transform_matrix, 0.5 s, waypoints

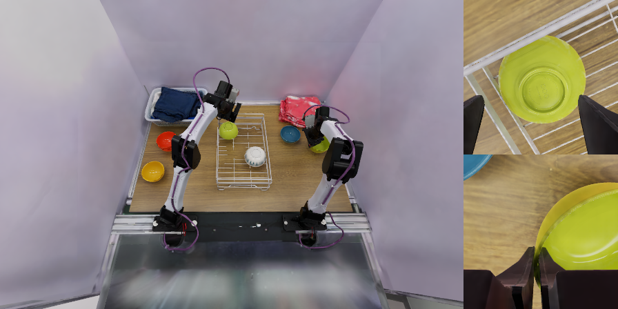R 403 -399 61, 32 -7 -94, 24 -96 15, 4. L 514 58 160, 53 -27 -80, -44 -90 1, 77. Camera -165 49 952, 49 -1 -87, -1 -100 1
right matrix: 0.915 0.242 0.324 0.403 0.277 -0.959 -0.065 -0.399 0.295 0.150 -0.944 0.061; gripper: 0.004
left matrix: 0.721 -0.445 0.531 0.514 -0.353 -0.896 -0.271 0.058 0.596 0.008 -0.803 0.160; gripper: 0.077

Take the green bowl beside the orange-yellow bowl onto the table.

right matrix: 0.916 0.270 0.296 0.400 0.301 -0.951 -0.065 -0.401 0.264 0.149 -0.953 0.046; gripper: 0.000
left matrix: 0.733 -0.436 0.522 0.509 -0.356 -0.900 -0.252 0.053 0.579 -0.001 -0.815 0.148
